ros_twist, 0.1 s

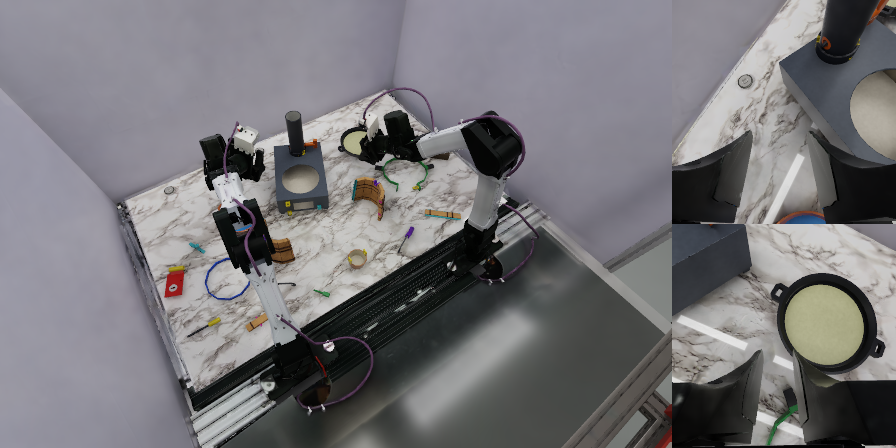R 473 -218 81, 81 32 -49, 44 -89 14, 34. L 594 129 117, 52 -75 -41, -84 -53 -11, 63. Camera -183 311 940, 45 -29 -85, -54 -84 0

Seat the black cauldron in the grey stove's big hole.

right_twist: {linear: {x: 0.053, y: 0.026, z: -0.027}, angular: {x: 0.00, y: 0.00, z: 0.00}}
right_gripper: {position: 0.034}
left_twist: {linear: {x: 0.000, y: 0.000, z: 0.000}, angular: {x: 0.00, y: 0.00, z: 0.00}}
left_gripper: {position: 0.064}
